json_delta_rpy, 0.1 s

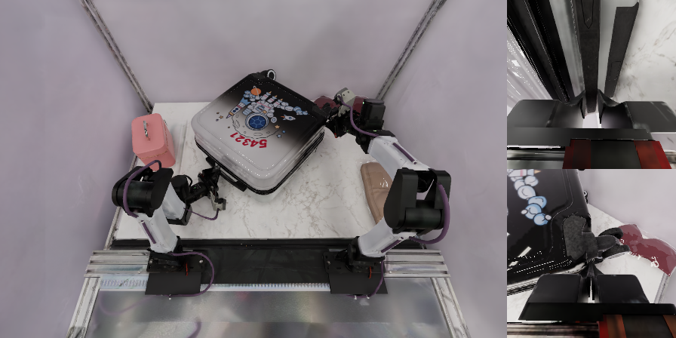R 473 -247 180, 76 50 -41, 57 -82 6, 0. L 331 179 68, 62 -76 -20, -15 14 -98, 22. Camera -113 13 856, 50 3 -87, 1 -100 -3

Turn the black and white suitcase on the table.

{"left": {"position": {"x": -0.4, "y": -0.6, "z": 0.0}, "grip": 0.00}}
